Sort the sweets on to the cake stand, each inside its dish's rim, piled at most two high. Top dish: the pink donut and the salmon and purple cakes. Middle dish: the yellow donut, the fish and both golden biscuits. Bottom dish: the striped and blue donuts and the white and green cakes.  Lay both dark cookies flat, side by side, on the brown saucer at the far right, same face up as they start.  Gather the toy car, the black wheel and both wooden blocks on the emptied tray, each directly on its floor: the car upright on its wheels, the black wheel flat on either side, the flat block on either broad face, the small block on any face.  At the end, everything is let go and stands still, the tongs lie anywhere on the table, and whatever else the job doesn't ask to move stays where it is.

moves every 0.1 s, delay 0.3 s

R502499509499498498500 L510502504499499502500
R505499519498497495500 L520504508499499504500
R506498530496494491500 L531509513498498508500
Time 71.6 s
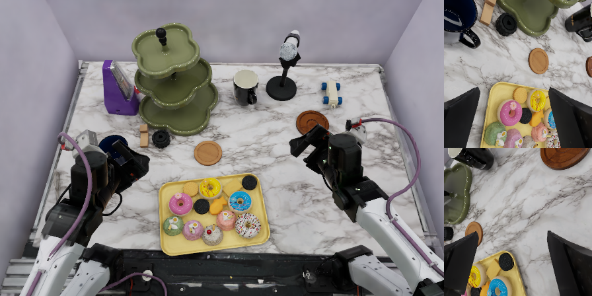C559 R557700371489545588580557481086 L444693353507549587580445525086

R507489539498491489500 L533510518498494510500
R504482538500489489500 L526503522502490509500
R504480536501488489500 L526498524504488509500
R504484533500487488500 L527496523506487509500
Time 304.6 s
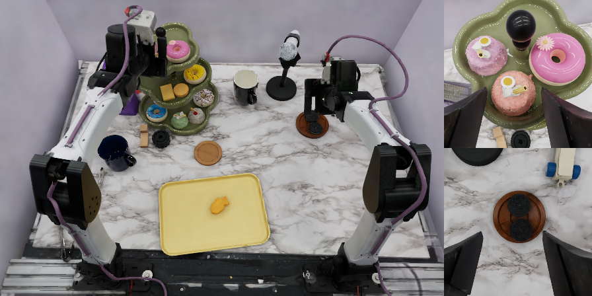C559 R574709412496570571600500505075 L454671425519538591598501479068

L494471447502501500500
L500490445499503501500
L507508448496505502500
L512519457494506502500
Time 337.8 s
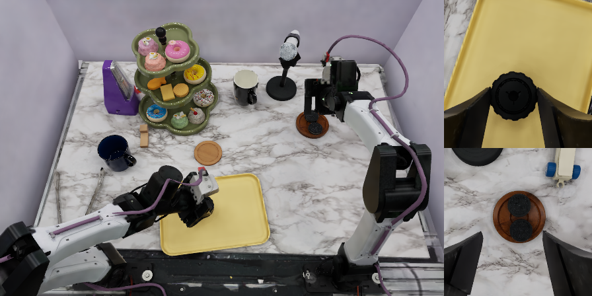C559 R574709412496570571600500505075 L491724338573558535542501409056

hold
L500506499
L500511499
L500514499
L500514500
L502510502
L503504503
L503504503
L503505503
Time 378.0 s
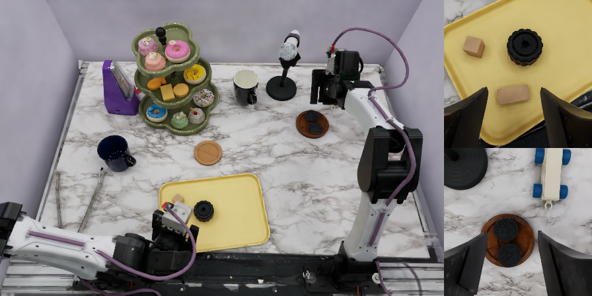C559 R580712425500570571600500500058 L476722323534548581592498462066

R520519532499502500500 L488469529497494504505
R520518530 L488469530497495503500
R519518527499501500500 L488471531497496503500
R517517523 L489474530497497503500
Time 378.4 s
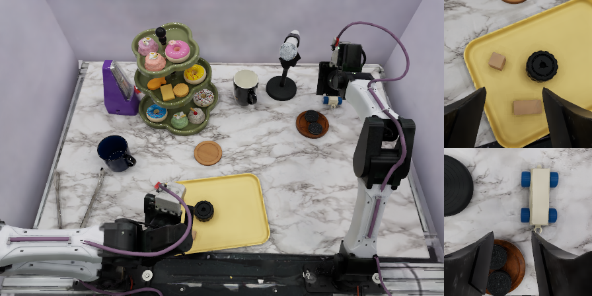C559 R586717437502569572600500496047 L472713332524550583596498473071

R515516518 L488475531497498502500
R513516515499499500500 L489475532497498502500
R511515512 L488475533497498501500
R507511508 L488475535
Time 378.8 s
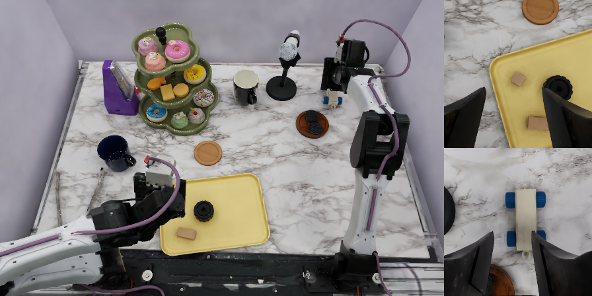C559 R593721446505569572600500493047 L465706342513554583599499485071

R503507505 L487476535500503499500
R501504502 L486476535502504498500
R500501502 L487474537504506497500
R500502502 L487471540506507497500
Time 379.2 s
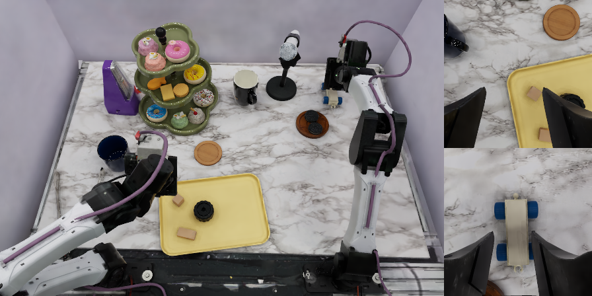C559 R596725449506569572600500492047 L458701352503559580600502495071

R500502502 L486471541507508497500
R500503501 L486474539508509497500
R500503500 L488476536509510497500
R500503499 L491477532509509498500
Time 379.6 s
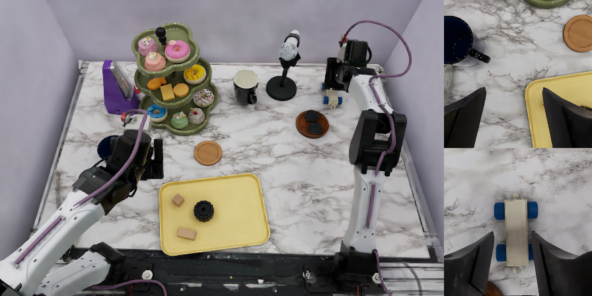C559 R596725449505569572600500493047 L448699360499564577600503498071

L495476530510509498500
L500475525511508499500
L500476523511507499500
L499477521511506499500
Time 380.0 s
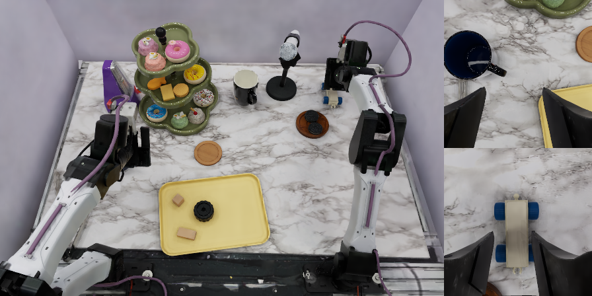C559 R596726449504570572600500494047 L440699367501565576600502498071

L498478522511505499500
L497479522510504499500
L498479521511505499500
L498478521511504499500
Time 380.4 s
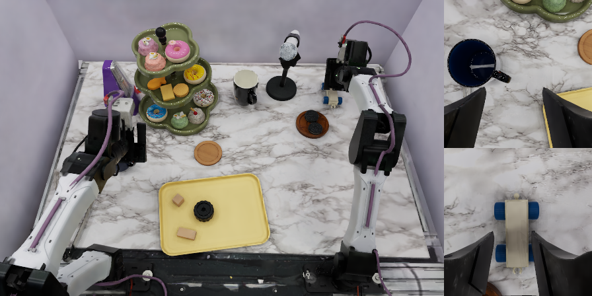C559 R596726449504570571600500494047 L438699370503565576600501495071

L498478521511504500500
L500478520510504500500
L502478518510504500500
L503477517511504500500
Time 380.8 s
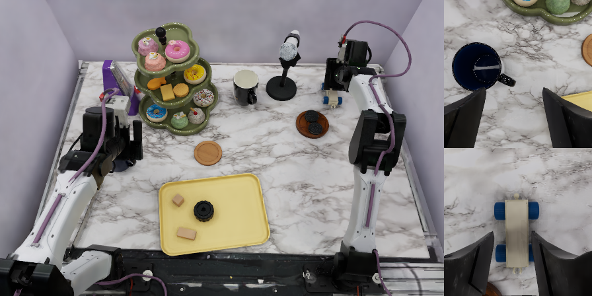C559 R596726449504570571600500494047 L436699372504565576600500495071

L504477516511504500500
L503477515511503500500
L503478515511503500500
L502479514510502500500
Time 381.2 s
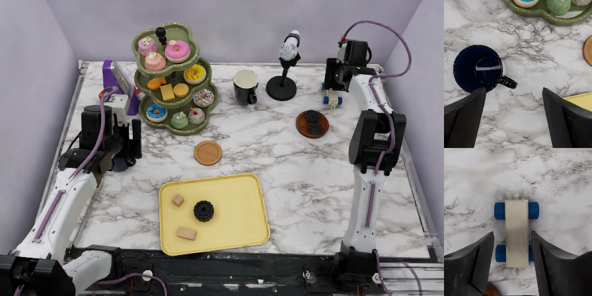C559 R596726449504570571600500494047 L435699373505565576600500494071

L502483511508502500500
L501488506505501500500
L500494502
hold
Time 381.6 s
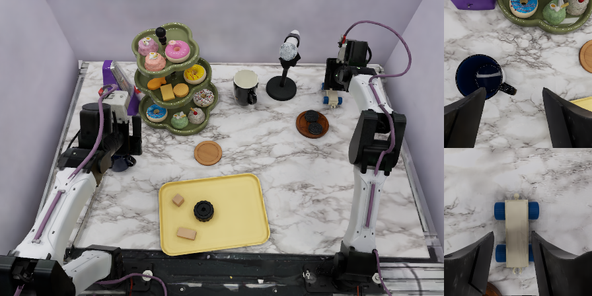C559 R596726449504570571600500494047 L436696376506561579600501492071

hold
L500501499
L500502499
L500502499
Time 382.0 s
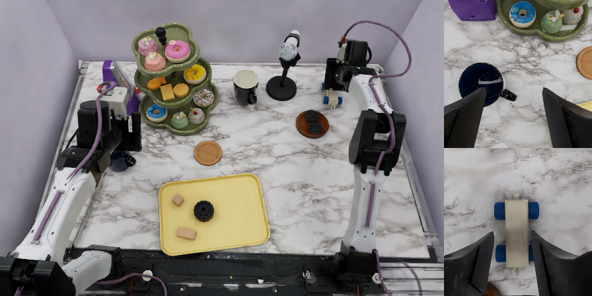C559 R596726449504570571600500494047 L436693377507557582600501491071

L500502499
L500502499
L500502499
L500502499
L500502499
R502505501500499500500 L500502499
R504510502500497500500 L500502499
R505512503500496500500 L500502499
R505514503500496500500 L500502499
R503513502500497500500 L500502499
R501510502 L500502499
R499509502 L500502499
R498511501
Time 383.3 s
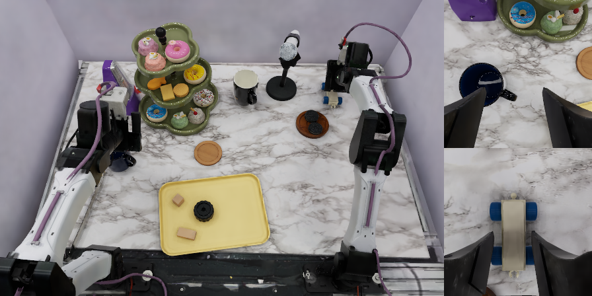C559 R597729449503570571600500495047 L436693377507557582600501491071

R498515500
R498518498
R498519496
R498519495498498500500
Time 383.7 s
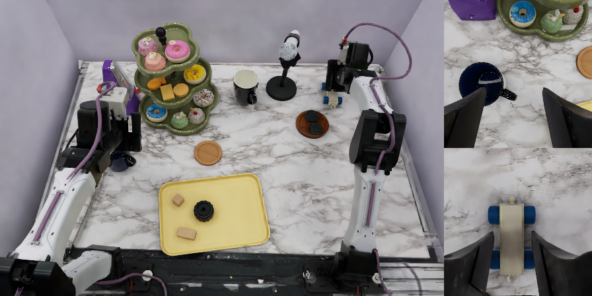C559 R598728451503569573600500496047 L436693377507558581600501491071

R498518494497498500500
R498518493497498500500
R498516493497498500500
R498516493497498500500
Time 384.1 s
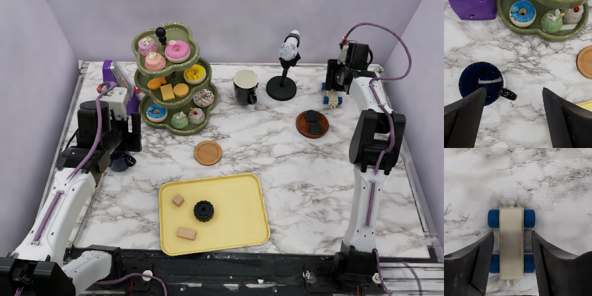C559 R598729452503568574600500496047 L436693377507558581600501491071

R498514494497498500500
R498508497
R499503500
R500502500
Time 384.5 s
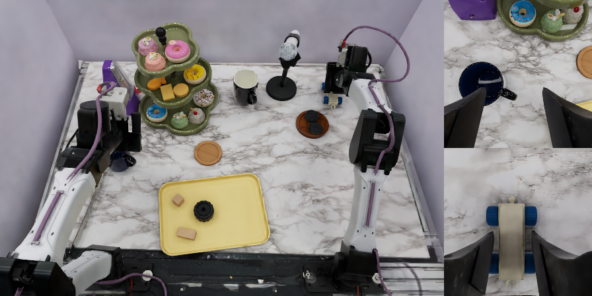C559 R598732450503569572600500496047 L436693377507558581600501491071

R500502499
R500502499
R500502499
hold
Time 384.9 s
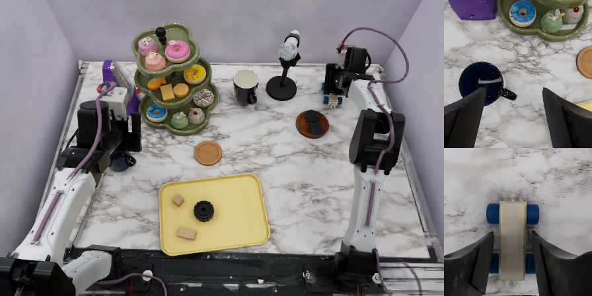C559 R597732450502569572600500498047 L436694377507558581600501491071

hold
hold
R500500500500500501460
R500500500500500501460
R500500500500500501465
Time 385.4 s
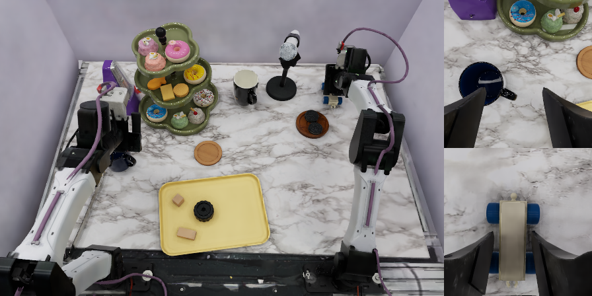C559 R597733450502569572600500498047 L436694377507558581600501491071

R500500500500500500470
R501500500500500500470
R500500500500500500470
hold
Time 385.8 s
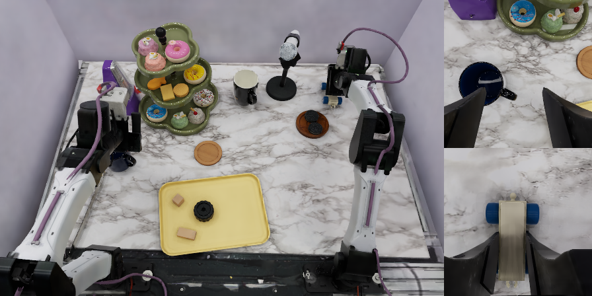C559 R597733450501569572600500498032 L436694377507558581600501491071

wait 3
R500493500
R500486500
R499472499
R499458498
R493451491
R487446485502499500490
R478448474502498500490
R473446467504497500490
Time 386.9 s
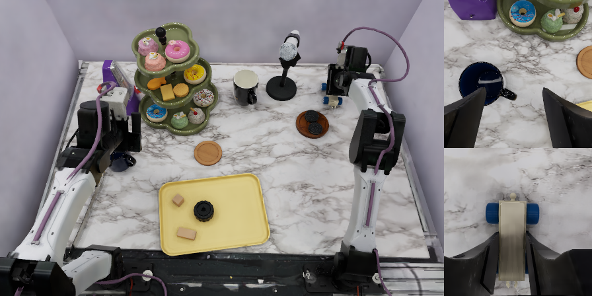C559 R597732449501571570600500498032 L436694377507558581600501491071

R467446467505496500490
R463450469507495500490
R464456473509495500490
R465462471508495500490
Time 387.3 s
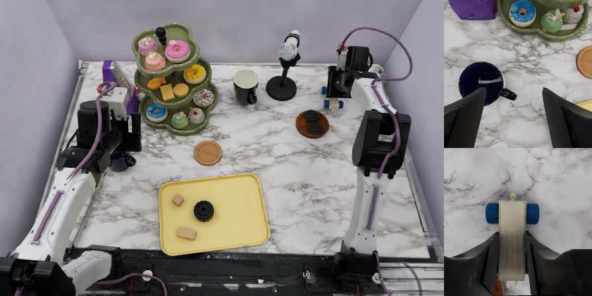C559 R592726438499575566600501500032 L436694377507558581600501491071

R474464481509497500490
R474464482509497500490
R473465480510497500490
R469468472508496500490
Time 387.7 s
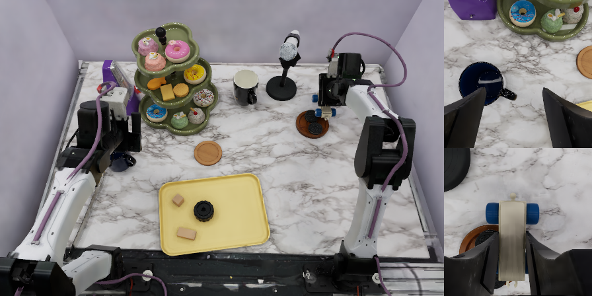C559 R584724428495575565600501506032 L436694377507558581600501491071

R474468479508497500490
R473467481509497500490
R474469480509497501490
R472475471508496501490
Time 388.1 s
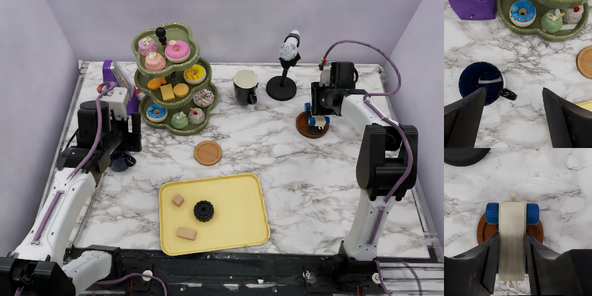C559 R576723419492575565599501512032 L436694377507558581600501491071

R475474478507497501490
R475473479508497501490
R474474479508497501490
R471479470507496501490
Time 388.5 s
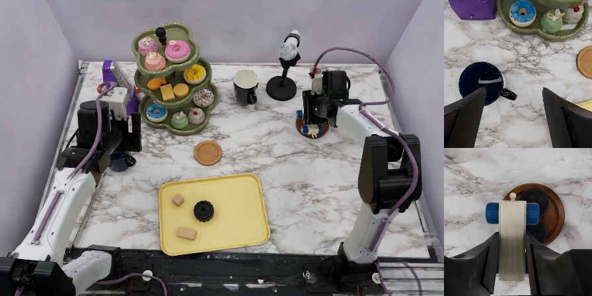C559 R567721409487575565598501519032 L436694377507558581600501491071

R475479476506497501490
R475478478507498501490
R476480478507498501490
R473484470506497500490
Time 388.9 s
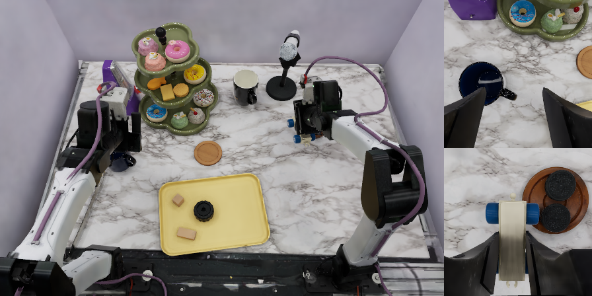C559 R560721401482574565597502524032 L436694377507558581600501491071

R478483476506498501490
R477482478507498501490
R478483477507499502490
R473486471506498501490
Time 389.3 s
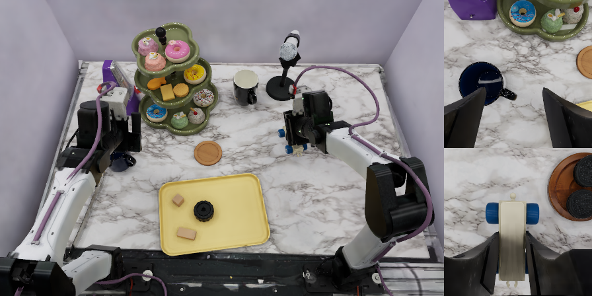C559 R551721390478574563595501532032 L436694377507558581600501491071

R477485476506498501490
R478485478506499502490
R479487477506500502490
R475490470505499502490
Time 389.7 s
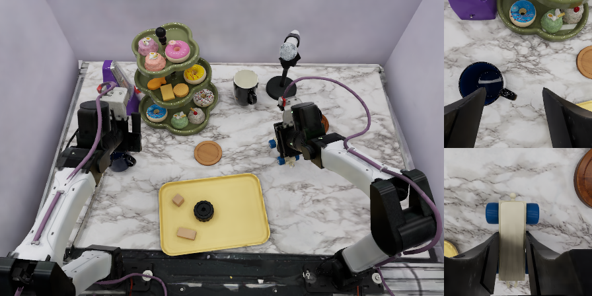C559 R545721382474573563593501536032 L436694377507558581600501491071

R478488476505499502490
R478488477505500502490
R479489477505501502490
R475492470505500502490
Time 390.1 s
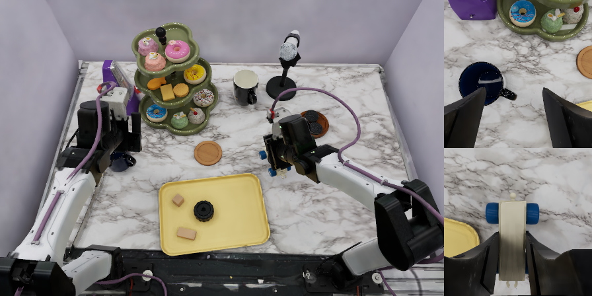C559 R537722373471573562591501542032 L436694377507558581600501491071

R480491476505500502490
R481490478505501503490
R480490478505502503490
R475493472505501503490
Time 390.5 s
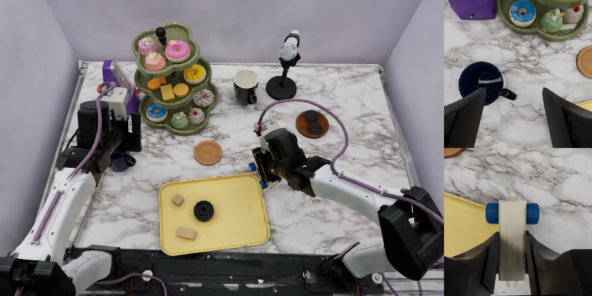C559 R530723364467573560588501547032 L436694377507558581600501491071

R479492477505501503490
R482492480505503503490
R486491485505505503490
R484492484505504503490
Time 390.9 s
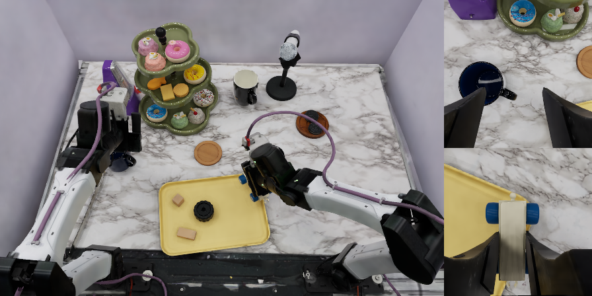C559 R522724354464573558585501552032 L436694377507558581600501491071

R486493485504504503490
R491494491504505503490
R494495494504505502490
R495496495504505502490
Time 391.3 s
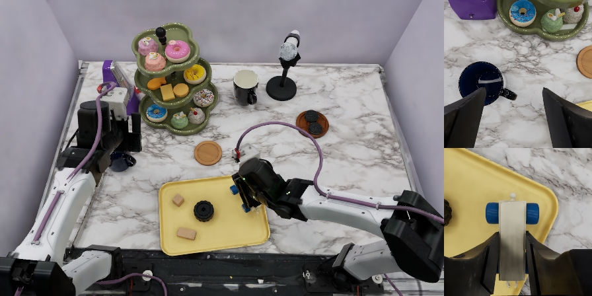C559 R516724347462572558584501554032 L436694377507558581600501491071

R495497495503505501490
R495498496503504501490
R496499497503504501490
R496498497503504501490
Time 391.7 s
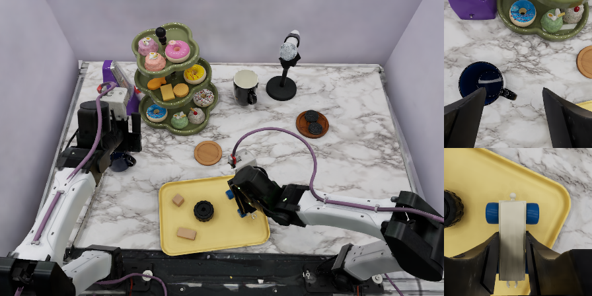C559 R513724343461571558584501554032 L436694377507558581600501491071

R495497497503504501490
R497497498503504501490
R499496501503504501490
R500494503504504501490
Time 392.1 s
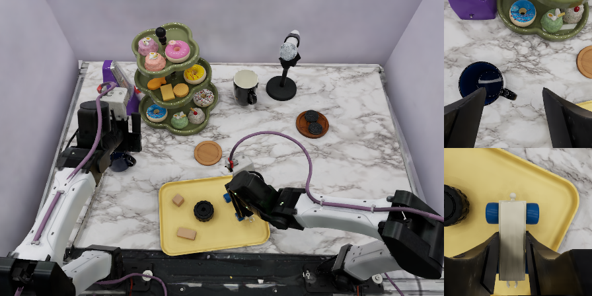C559 R512725342462572558584501554032 L436694377507558581600501491071

R500494503504504501490
R500494503504504501490
R500494503503504501490
R500494503503503501490
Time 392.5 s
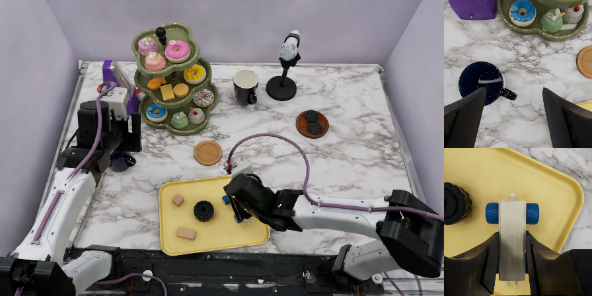C559 R512726341462572558584501554032 L436694377507558581600501491071

R500495503502503501490
R500496502
R499496501
R499496500
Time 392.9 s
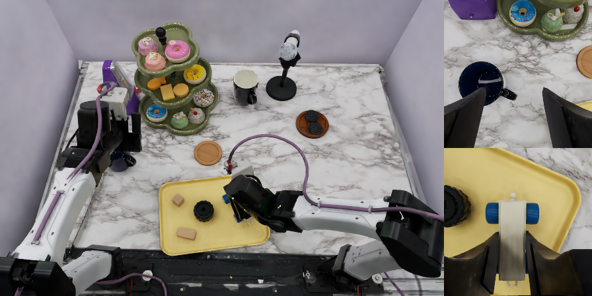C559 R512725341463571561586500552032 L436694377507558581600501491071

R498497500
R498497500
R499497500
R499497500
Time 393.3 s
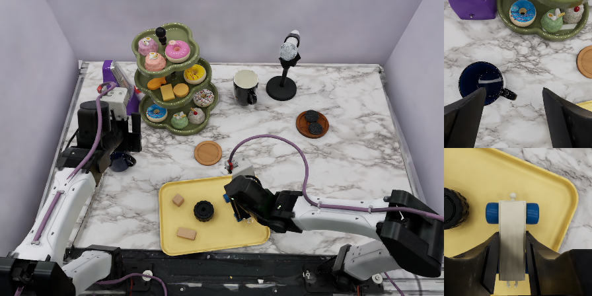C559 R512725342464570562586500550032 L436694377507558581600501491071

R498497500
R499497500
R499498500
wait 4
R498504500
R498509500500499501490
R498513500
R499517499
R502522498
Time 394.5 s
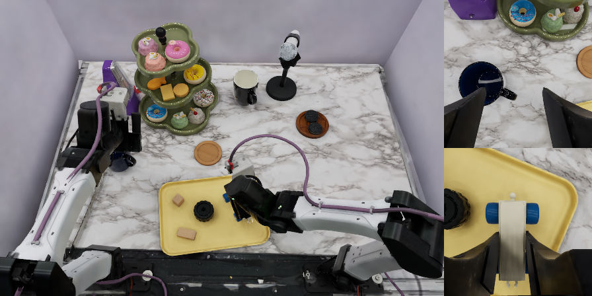C559 R512725342464569562586500550032 L436694377507558581600501491071

R504524496498499497490
R504524496498499497490
R504523496498499497490
R505521496498499497490
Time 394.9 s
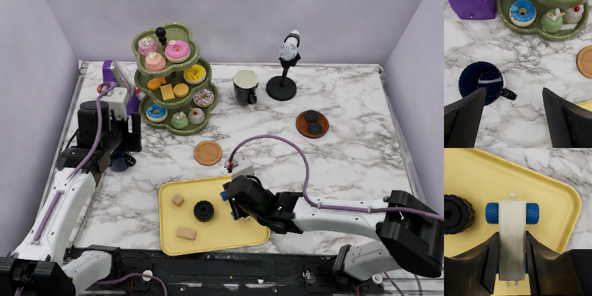C559 R510725342461567563586502550032 L436694377507558581600501491071

R505521496498499497490
R505520496498499497490
R506519496498499497490
R506519495497499496490
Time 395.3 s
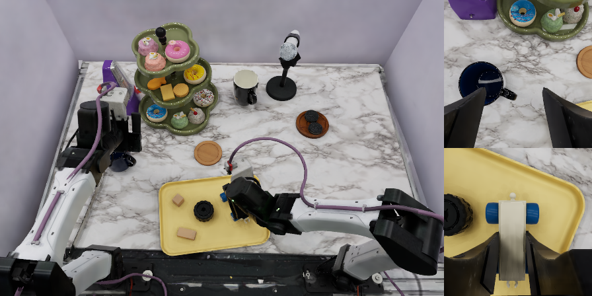C559 R510727343461567563586502550032 L436694377507558581600501491071

R507518495497499496490
R506517495497499496490
R506517496498499496490
R506517496498499496490
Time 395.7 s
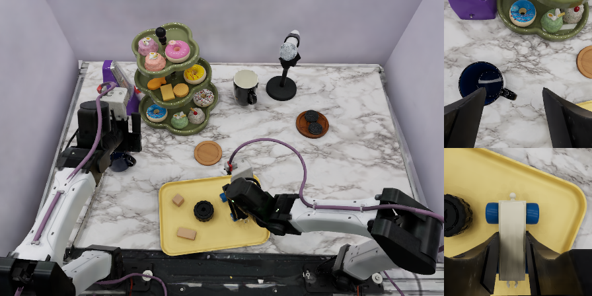C559 R510728343461567563586502550032 L436694377507558581600501491071

R506515496498499497490
R505510497
R501502499
hold
hold
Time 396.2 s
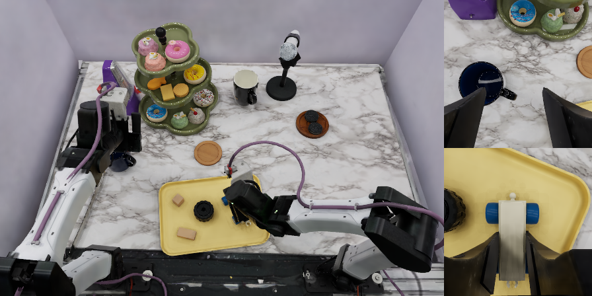C559 R511732342463569562586501551032 L436694377507558581600501491071

hold
R501499501500500500514
R501499501500500499514
R501500500500500499514
R500500500
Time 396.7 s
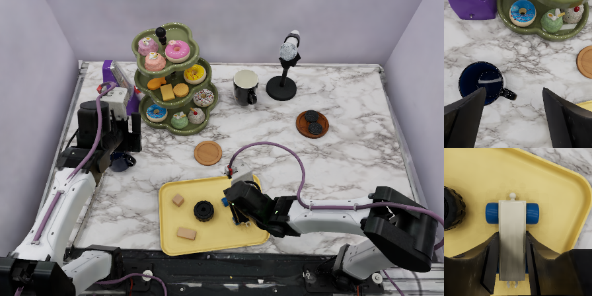C559 R511732341462569562586501551032 L436694377507558581600501491071

hold
hold
hold
hold
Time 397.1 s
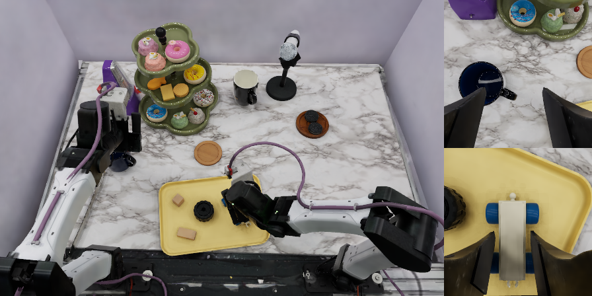C559 R511732341462569561586501551045 L436694377507558581600501491071

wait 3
R501491500
R502482499
R503465498501500500508
R502448498501500502508
R504437496502500503539
R509437493501501502534
R516451488500501499524
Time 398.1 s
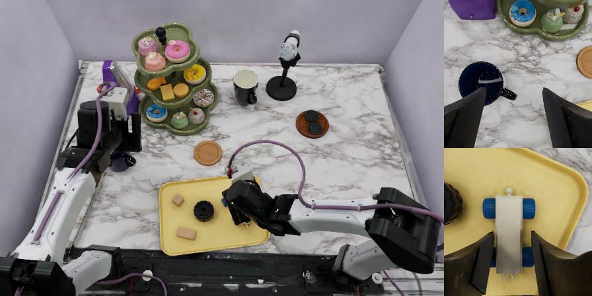C559 R512729341464571560586500551049 L436694377507558581600501491071

R522463485499501497500
R519480487499501496500
R513489492499502497500
R506494496
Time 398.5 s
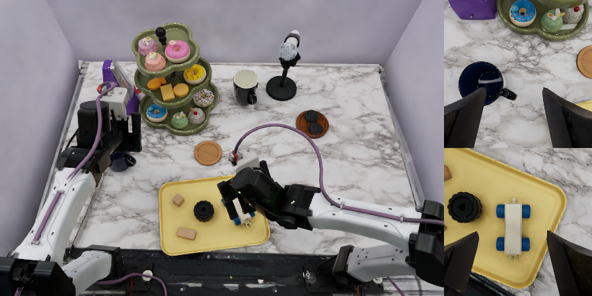C559 R513710340460568562585502552085 L436694377507558581600501491071

R502494498
R499492500500502502500
R498491500501502503500
R497492501501502503500
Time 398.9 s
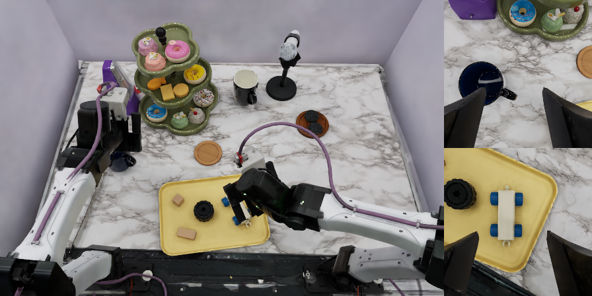C559 R517708337464571561585499553085 L436694377507558581600501491071

R498494500501501503500
R499496500
R500497501
R500498501
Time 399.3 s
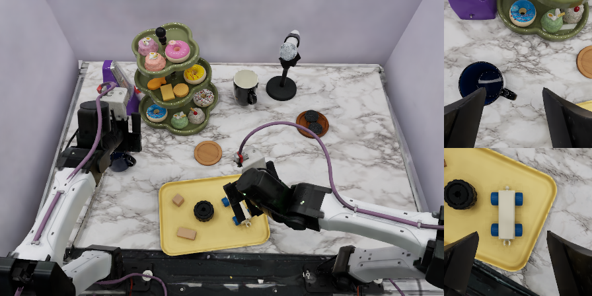C559 R517707337464570561586499552085 L436694377507558581600501491071

hold
hold
hold
hold
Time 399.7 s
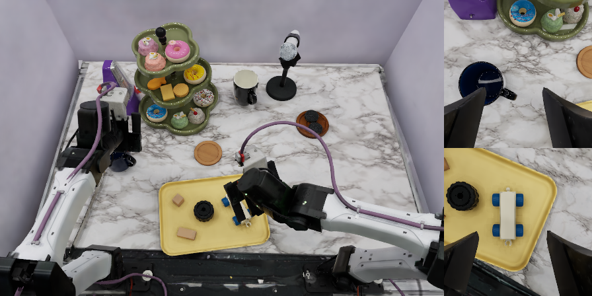C559 R517706337463569562586500551085 L436694377507558581600501491071

hold
hold
hold
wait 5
R500502499
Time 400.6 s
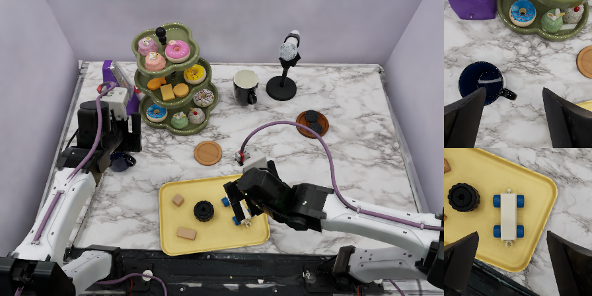C559 R517706337462569562586501551085 L436694377507558581600501491071

done
